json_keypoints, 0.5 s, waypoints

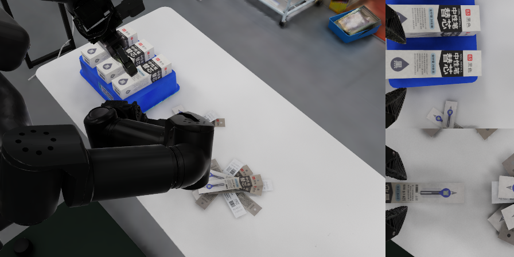R 308 -62 17, 11 -16 -98, -83 -56 0, 42. L 439 170 159, 25 -3 -97, -10 -100 0, 70. Camera -43 -610 1064, 42 43 -80, 72 -69 1
{"right": {"points": [295.0, -43.0, 134.9, 333.6, -44.6, 17.1, 281.8, -79.2, 17.1]}, "left": {"points": [409.0, 173.1, 275.1, 434.4, 125.2, 159.1, 443.1, 214.3, 158.8]}}

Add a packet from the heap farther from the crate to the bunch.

{"right": {"points": [297.0, -49.0, 159.2, 337.4, -49.2, 41.4, 282.9, -86.6, 41.4]}, "left": {"points": [408.9, 172.8, 275.1, 434.4, 125.1, 159.0, 443.1, 214.0, 158.8]}}
